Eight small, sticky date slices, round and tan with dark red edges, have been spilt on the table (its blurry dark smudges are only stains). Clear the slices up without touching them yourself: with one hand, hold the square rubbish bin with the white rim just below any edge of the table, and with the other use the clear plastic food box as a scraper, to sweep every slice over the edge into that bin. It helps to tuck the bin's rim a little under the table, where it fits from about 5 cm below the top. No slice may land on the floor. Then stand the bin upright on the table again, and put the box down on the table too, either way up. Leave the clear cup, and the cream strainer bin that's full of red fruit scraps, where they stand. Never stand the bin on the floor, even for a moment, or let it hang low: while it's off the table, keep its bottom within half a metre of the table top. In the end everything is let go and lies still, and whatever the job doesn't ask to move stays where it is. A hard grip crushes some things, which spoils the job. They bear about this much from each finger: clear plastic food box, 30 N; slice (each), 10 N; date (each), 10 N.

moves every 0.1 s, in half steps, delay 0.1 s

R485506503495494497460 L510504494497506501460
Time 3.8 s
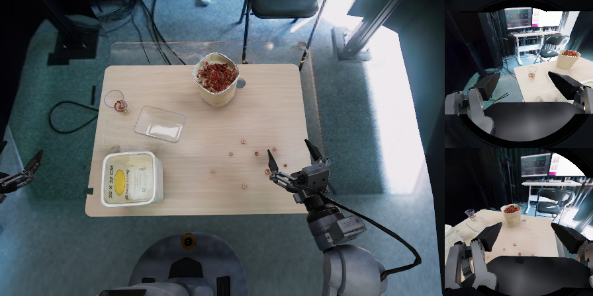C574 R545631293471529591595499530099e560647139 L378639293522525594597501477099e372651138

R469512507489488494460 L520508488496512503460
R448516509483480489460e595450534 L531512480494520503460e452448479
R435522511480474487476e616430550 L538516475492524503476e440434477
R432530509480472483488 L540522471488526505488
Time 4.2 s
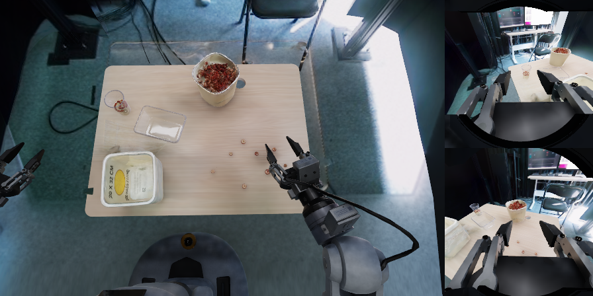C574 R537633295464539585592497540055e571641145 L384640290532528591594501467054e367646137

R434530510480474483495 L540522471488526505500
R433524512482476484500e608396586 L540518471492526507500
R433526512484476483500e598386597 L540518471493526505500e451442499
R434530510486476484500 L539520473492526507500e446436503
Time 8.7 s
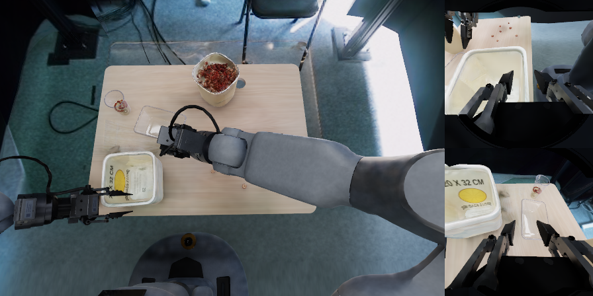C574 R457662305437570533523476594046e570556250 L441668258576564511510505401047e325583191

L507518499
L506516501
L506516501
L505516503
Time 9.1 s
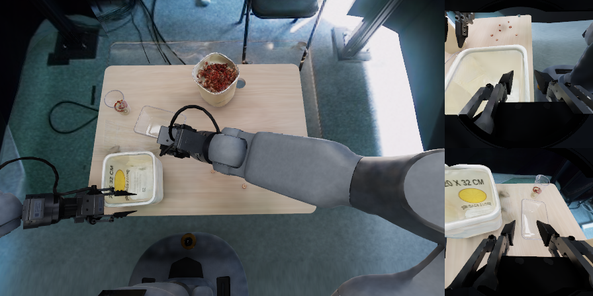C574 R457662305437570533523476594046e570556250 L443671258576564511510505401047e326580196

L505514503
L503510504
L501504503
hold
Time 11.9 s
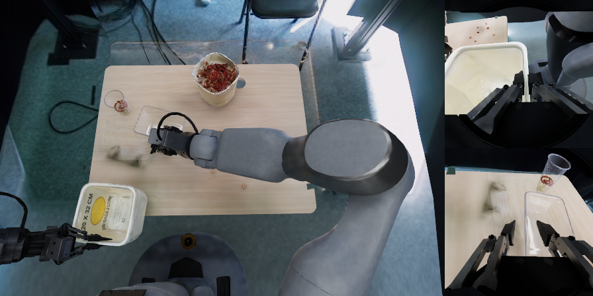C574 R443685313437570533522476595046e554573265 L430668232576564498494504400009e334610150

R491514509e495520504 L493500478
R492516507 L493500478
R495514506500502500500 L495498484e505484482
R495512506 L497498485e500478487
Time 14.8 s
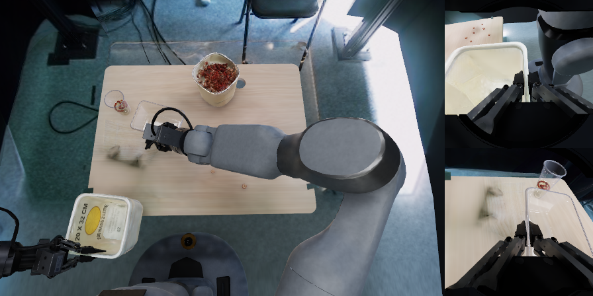C574 R440683316437570534523476594008e552573265 L427668225577564498493505400009e338607141

hold
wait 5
R513500498498504499500 L494500486500502500492
R527502496498508499500 L485500472500504500492
R545502492500512500500 L475502453499508502492e522476457
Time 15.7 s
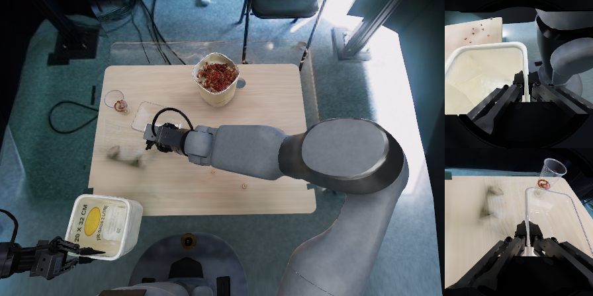C574 R441683315438570534525476594008e554573265 L426667223577564497492505400009e339606139

R554502488500516500500 L468504440499508502492e526462450
R558502485500516500500 L467506433497508501492
R555500486500514500500 L466508435497508501492
R557502487500514500500 L473528448500508500492e516452474
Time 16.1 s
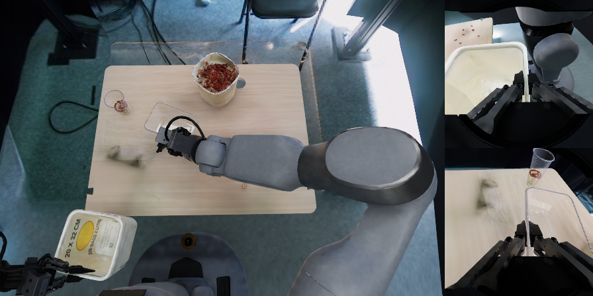C574 R452683314442570541535476591008e561572261 L421668211576564492485505401009e345600130

R557500489500516500500 L481550458499504502492e496442495
R558502488500516500500 L494564472
R557500489500516500500e546508468 L507570488
R557502489498516499500e544508467 L512572495e466500543
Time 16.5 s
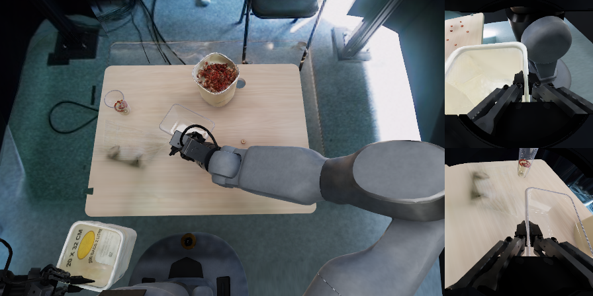C574 R465684313447570548545476586008e569572256 L419678204576565490482505402009e345594129

R554500492499514502500 L511572497e466504548
R554500492499514502500 L510574494
R559502495500516500500 L508574497
R556500496500516500500 L508574497
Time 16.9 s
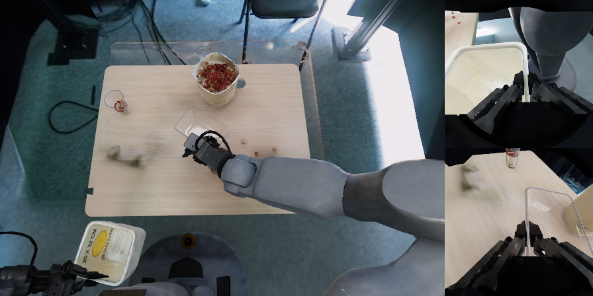C574 R477684312453570553555476580008e577573249 L422692204576564490482505402009e338596138

R558500497500516500500 L508574497
R558500501500516500500 L508576497
R558502501500514500500 L507576499
R559500504500514500500 L508576497
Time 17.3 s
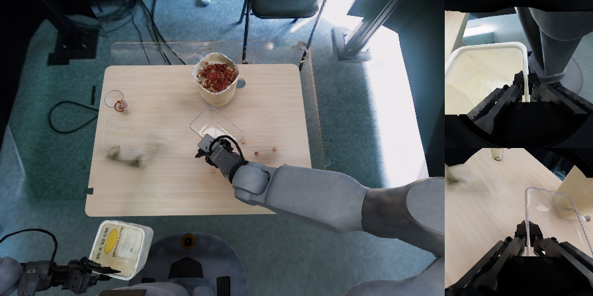C574 R489684312459571558563476574008e584573243 L424706204576564490483505402009e333601149

R560500507500516500500 L508576497
R558498510500516500500 L512574502500502500492e521578495
R559500508500514500500e528512463 L519570508
R561500509500514500500e529512461 L537548520500504500492
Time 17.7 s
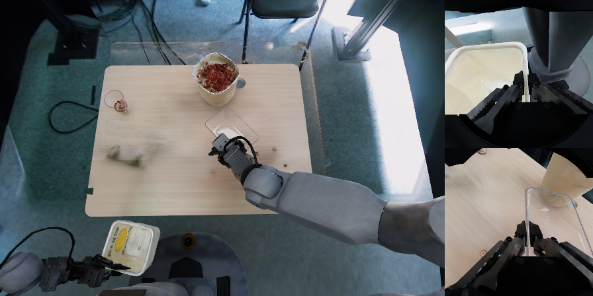C574 R501684314465571562571477567008e589573236 L427721204576564489482505402009e334612153

R558500510502516501500 L551528527499506502492
R558500510502516501500 L563510535502508501492
R561502509500516500500 L566504533503510499492
R561500512501516498500 L570498530501508498492
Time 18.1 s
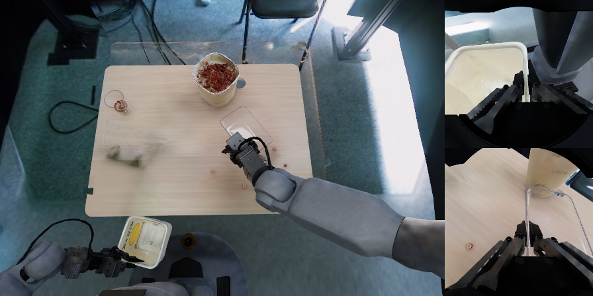C574 R512684315472571565577477559008e594575229 L437726209575565485477504403009e341628154

R563500513501516498500 L570498530501506498492
R564502511500516500500 L571498524501506498492
R564502511500516500500 L572498522502506501492
R564500511501516498500 L572498517502506501492
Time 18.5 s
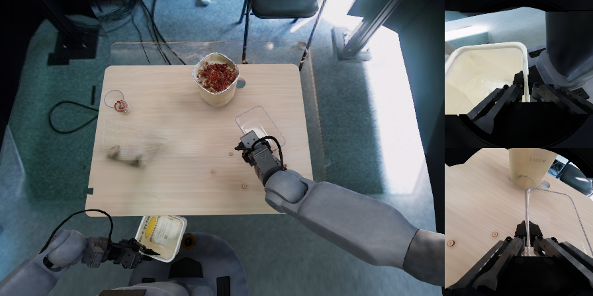C574 R524684317479571568583477550008e597576223 L451726214574564482473504404009e348642157

R564500511501516498500 L575496517
R564500511500516500500 L574498514501504498492
R564500511500516500500 L575500512500506500492
R564500511501516498500 L573502511
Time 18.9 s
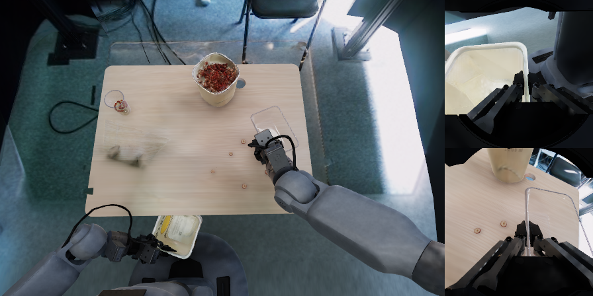C574 R536684319486571569588477541008e599576218 L466726217574564480470505405009e357652161

R564502511501516498500 L573500511
R541500508501510498500 L543500504
R537504506501508498500e505510487 L538500504500504500492
R536508505500510500500e506510489 L540504505
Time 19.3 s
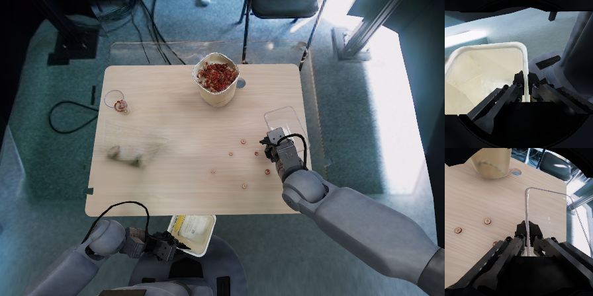C574 R546685320493571570591476533008e601577214 L478726219573565479469505405009e365660165

R539512507500510500500 L548500507
R522506505 L524502501
R513510505 L519502503
R507516504 L523502503
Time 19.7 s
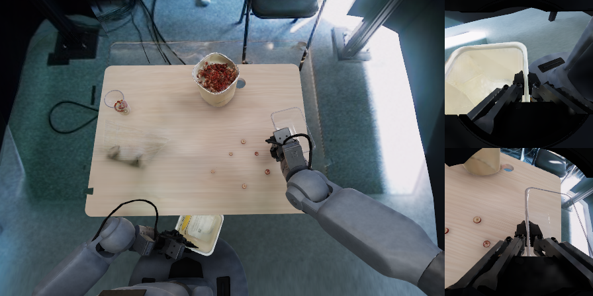C574 R552686321496571571593476529008e601579213 L484726220573565478468505405009e370664168

R505520503 L526500502
R505516503 L520502501
R506514501 L515502501500502500492
R505512503500502500500 L517502502
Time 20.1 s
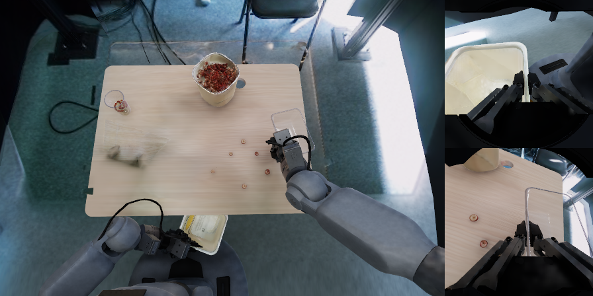C574 R552689321496571571593477529008e601579215 L488726220573564478468505405009e373665169

R504514502 L517502502
R504512502 L517502502
R504508502 L509502500
R503508499
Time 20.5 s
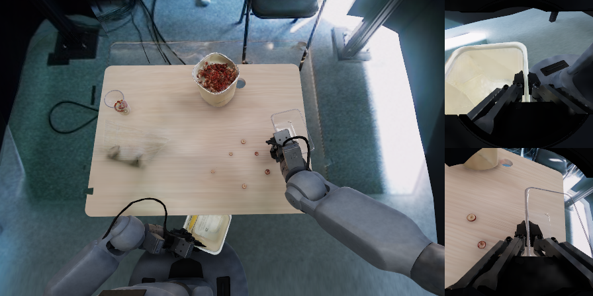C574 R552691322496570571593477528008e600579216 L491726221574564478467505406009e375667170

R504508497
R504506497
R504506497
R504506497
R504506497
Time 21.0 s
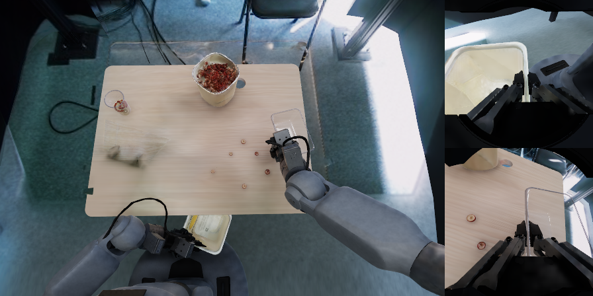C574 R552691322496570571593477528008e600579217 L491726221573564478467505406009e375667170

R504508497
R504508497
R492508494
R481508490
R453508482
R431506477498500499500
R419506473
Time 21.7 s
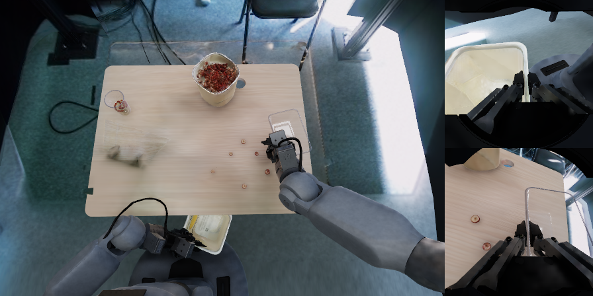C574 R548691321499570571593475526008e599580220 L492726221573564478467505406009e375667170

R416506474
R421506474
R419506473498494504500
R420506472498484504500
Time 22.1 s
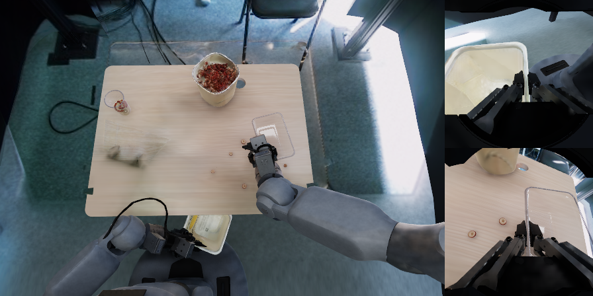C574 R533691317498570571593475527008e594581229 L492726221573564478467505406009e375667170

R424506469499478502500
R427506466498472499500
R429506463498470499500
R434506458498470499500
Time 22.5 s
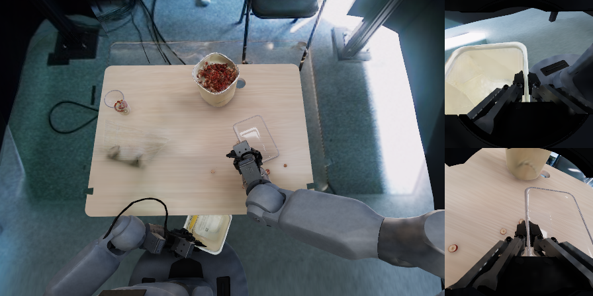C574 R518691312486570570588476541008e592581232 L492726221573564478467505406009e375667170

R436506455498468499500
R437506451498466499500e503500495
R441506449498464499500e505500491
R447506445497464501500
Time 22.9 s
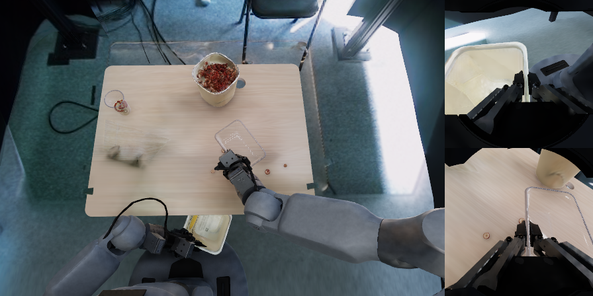C574 R505691303470570565576475561008e592580233 L492726221573564478467505406009e375667170

R453506444497462501500
R461506441498460499500
R465504438498460499500
R470506437498462499500
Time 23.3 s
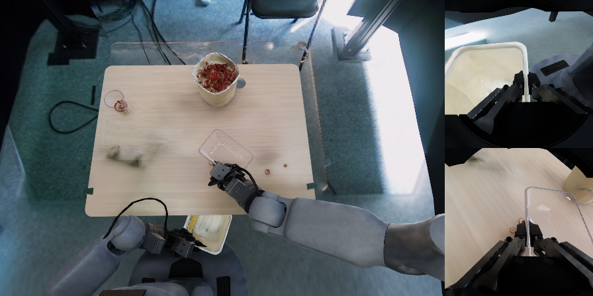C574 R494691292453570554555476580008e593578231 L492726221573564478467505406009e375667170

R473506436500462500500
R478504434500460500500
R483506433498462499500
R491506435499462497500
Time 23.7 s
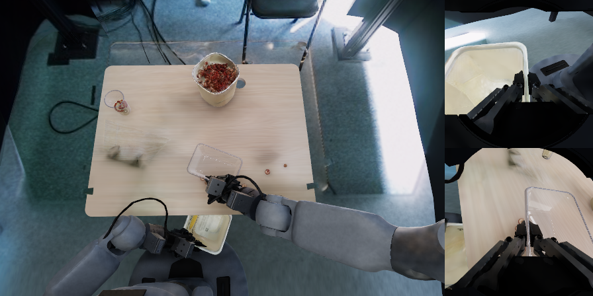C574 R488691277439570538530476592008e593575230 L492726221573564478467505406009e375667170

R492504430499462497500
R499504429501462498500e507494488
R502504427500462500500e507496486
R507504431500468500500
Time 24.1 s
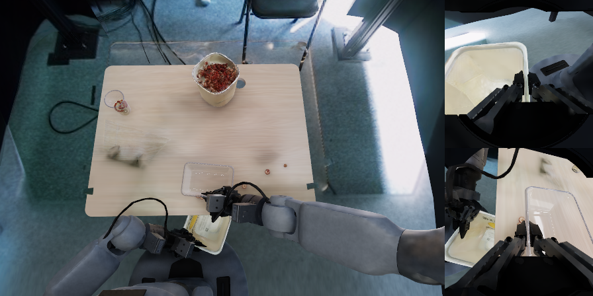C574 R485691262431570520503476597008e594573228 L492726221573564478467505406009e375667170

R510504433501472498500
R511504436498484499500
R509504439498492499500
R506504449
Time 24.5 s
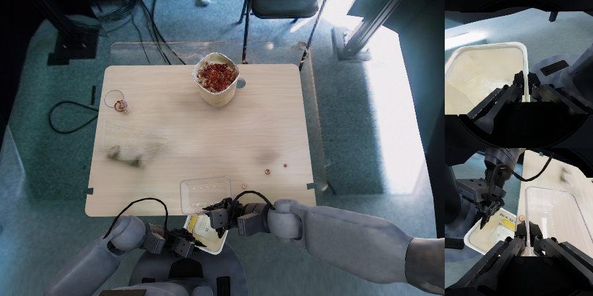C574 R487691249429570509488475596008e595572225 L492726221573564478467505406009e375667170

R506504458
R503476486e518496457
R501448507e520482445
R495456518
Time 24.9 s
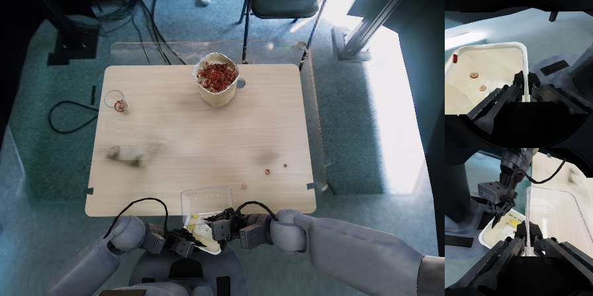C574 R488689243430571507486477596008e598572219 L492726221573564478467505406009e375667170

R496484507
hold
hold
hold
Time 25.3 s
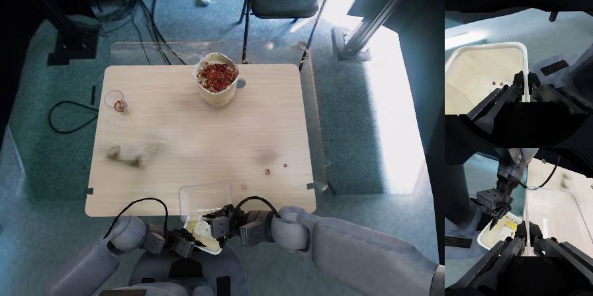C574 R488685245429570508486476596008e599570215 L492726221573564478467505406009e375667170

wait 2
R513500509500506500500
R526500518500514500500
R546502533500522500500
R557502541500528500500
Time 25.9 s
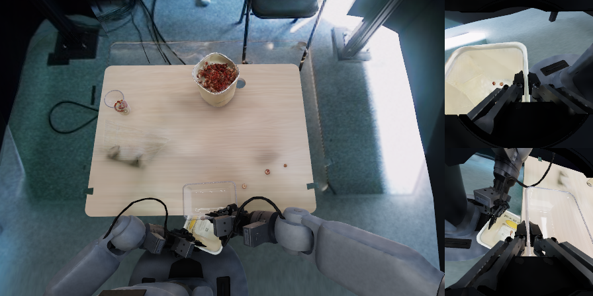C574 R491685247430570512493476597008e601570210 L492726221573564478467505406009e375667170

R564502547500532500500
R563502544500530500500
R564502545501530498500
R566504542499530497500
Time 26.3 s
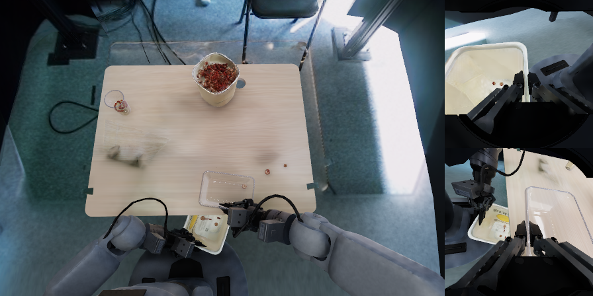C574 R502685256434570527513476596008e603569201 L492726221573564478467505406009e375667170

R565504539498528499500
R566504542501528498500e496478495
R567504544501530498500
R564502542500530500500
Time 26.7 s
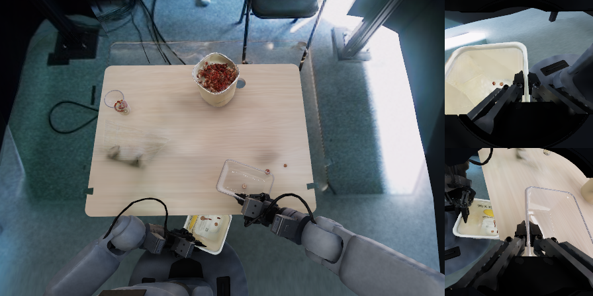C574 R514685265441570540533476591008e602563201 L492726221573564478467505406009e375667170

R565502543501530498500
R565502543501530498500
R565502541501528498500
R564502542501528498500
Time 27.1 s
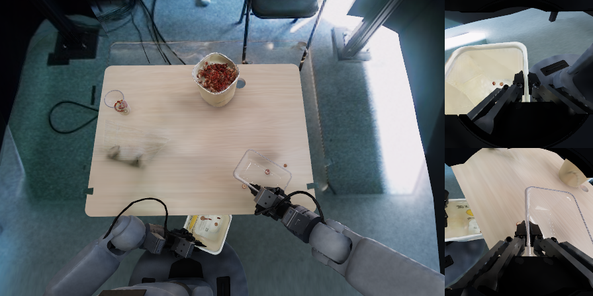C574 R526686274451570551552477582008e601561200 L492726221573564478467505406009e375667170

R565500543500530500500
R565500543500530500500
R565502543501530498500
R563502544501530498500
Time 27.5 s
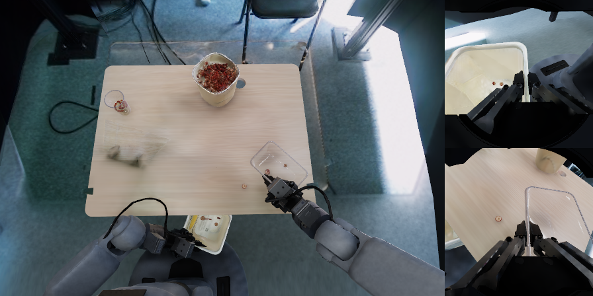C574 R539686283463570560568477569008e601561199 L492726221573564478467505406009e375667170

R563500544501528498500
R564498547501528498500
R564496547503530499500
R562496546503530499500
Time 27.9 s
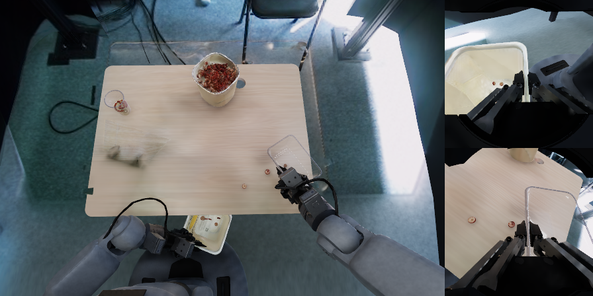C574 R552687291477571566581477554008e602564197 L492726221573564478467505406009e375667170

R562502546502528501500
R561504548503528499500
R534520529503518499500
R499532511502508501500
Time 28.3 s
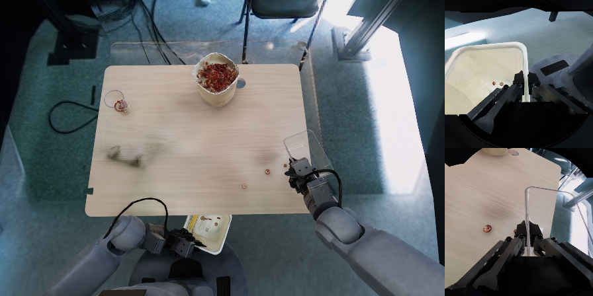C574 R563688299490571570590476537008e604570194 L492726221573564478467505406009e375667170

R469528490
R449508485500504500500
R430504474
R421504470499502502500
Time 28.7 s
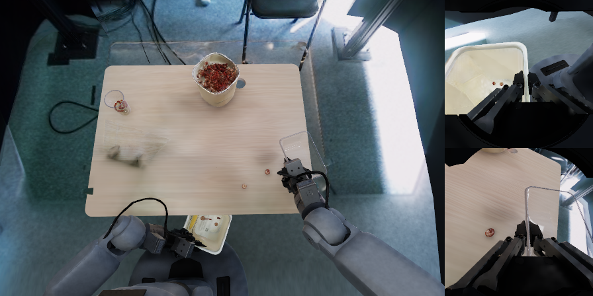C574 R558691298494570571591475533008e606582189 L492726221573564478467505406009e375667170

R423504471
R420502472498502504500
R422502473498504504500
R422502473
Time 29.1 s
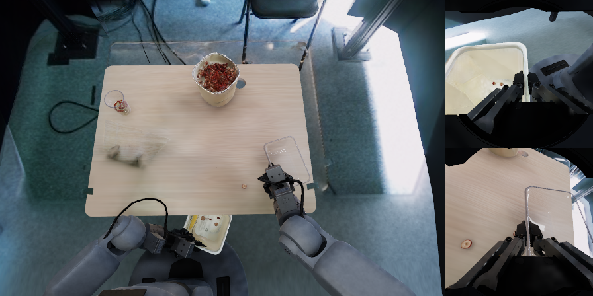C574 R544691294496570571592474531008e605596183 L492726221573564478467505406009e375667170

R421504474
R425504474498496504500
R425504472498490504500
R427504471499484502500
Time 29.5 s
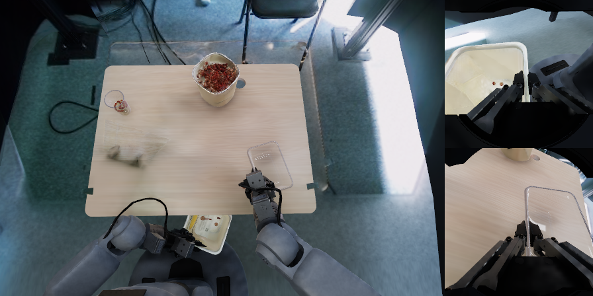C574 R529691289494570571591475532008e602611178 L492726221573564478467505406009e375667170

R429504467499480502500
R432504466497480501500
R434504463497478501500
R431504459499476502500
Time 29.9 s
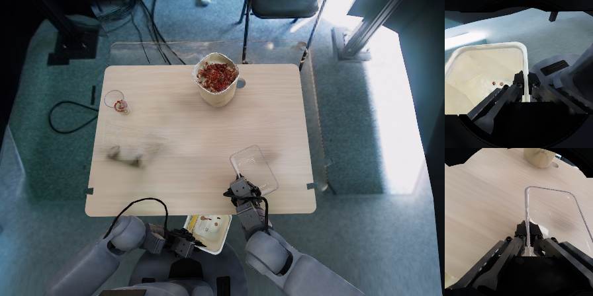C574 R516691283484570570586475544008e601614178 L492726221573564478467505406009e375667170

R439504457498470499500
R442504456497466501500
R453504457498462499500
R460504456498462499500
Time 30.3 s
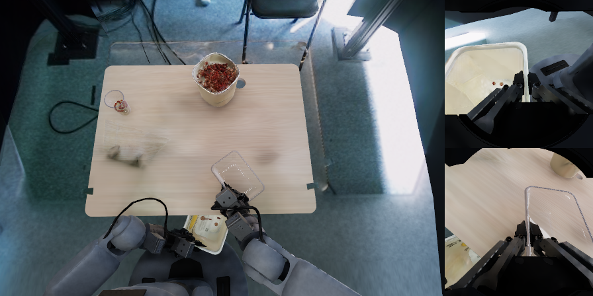C574 R502691275469570564574476562008e602611180 L492726221573564478467505406009e375667170

R469504456498462499500
R470504457500462500500
R478504457501462498500
R479504453501462498500
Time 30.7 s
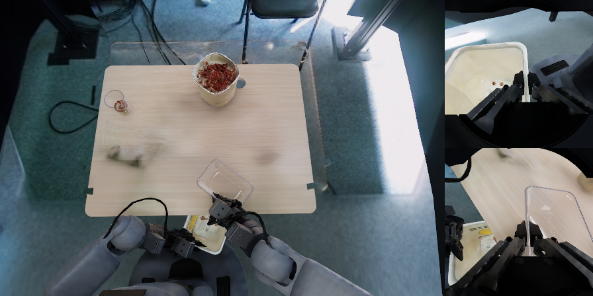C574 R494691265452570552554477581008e604603183 L492726221573564478467505406009e375667170

R482504448501466498500
R481504442500470500500
R482504443498482499500
R487504448498492499500
